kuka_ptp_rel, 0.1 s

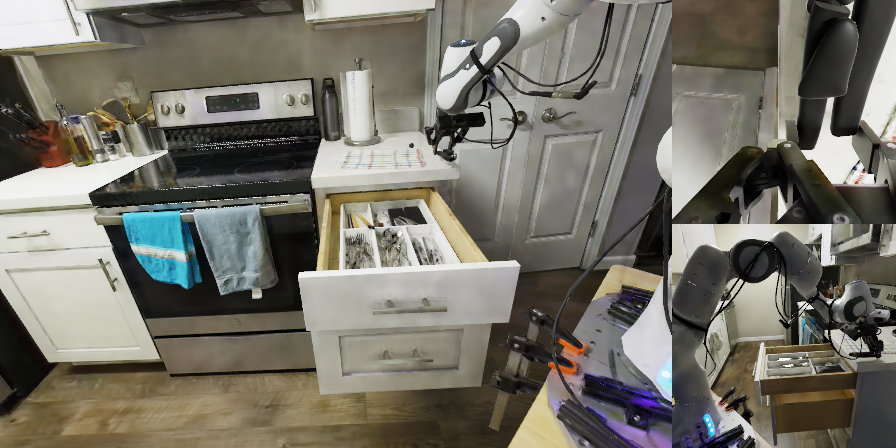R joints -39 33 10 -97 -20 150 28, 660 -396 35, 27 -27 -93, 68 73 -1, 45. Camera 68 607 326, 69 -58 -44, -67 -74 -7

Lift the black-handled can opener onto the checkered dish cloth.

PTP_REL {A1 0.13, A2 0.48, A3 -0.18, A4 -0.02, A5 -0.04, A6 0.42, A7 0.14}
GRIP(5.4)
